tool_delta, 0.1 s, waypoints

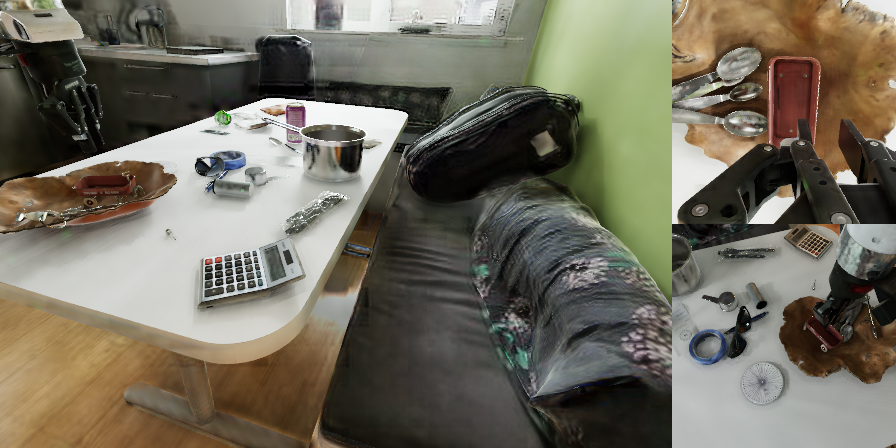R -443 191 595, 4 99 11, -11 -11 99, 28. Camera 319, 2 50 86, 100 -4 0

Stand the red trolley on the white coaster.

R495504500500499501501
